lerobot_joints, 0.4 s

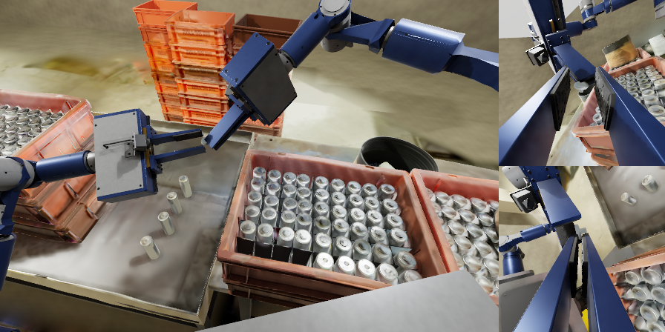R joints 11 77 -5 -54 150 77 5, 465 -18 442, -28 75 -60, 38 -49 -79, 3. L joints -114 -88 112 -109 -90 66 77, 467 15 442, -2 -99 11, -87 -3 -49, 24. Torso joints 549. Base. Head -12 46. Camera 118 -12 721, 69 -14 -71, -20 -98 1
{"right_j1.pos": 10.8, "right_j2.pos": 76.9, "right_j3.pos": -4.8, "right_j4.pos": -53.6, "right_j5.pos": 150.3, "right_j6.pos": 77.2, "right_j7.pos": 5.4, "right_grip.pos": 3, "left_j1.pos": -114.4, "left_j2.pos": -88.3, "left_j3.pos": 111.6, "left_j4.pos": -109.4, "left_j5.pos": -90.1, "left_j6.pos": 65.8, "left_j7.pos": 77.1, "left_grip.pos": 28, "t1.pos": 548.5, "forward.pos": 0.0, "left.pos": 0.0, "turn_left.pos": 0.0, "pan.pos": -11.5, "tilt.pos": 45.7}

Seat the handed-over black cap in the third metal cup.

{"right_j1.pos": 10.8, "right_j2.pos": 76.9, "right_j3.pos": -4.8, "right_j4.pos": -53.6, "right_j5.pos": 150.3, "right_j6.pos": 77.2, "right_j7.pos": 5.4, "right_grip.pos": 0, "left_j1.pos": -114.2, "left_j2.pos": -88.9, "left_j3.pos": 112.2, "left_j4.pos": -109.8, "left_j5.pos": -89.1, "left_j6.pos": 64.9, "left_j7.pos": 76.5, "left_grip.pos": 27, "t1.pos": 548.5, "forward.pos": 0.0, "left.pos": 0.0, "turn_left.pos": 0.0, "pan.pos": -11.5, "tilt.pos": 45.7}
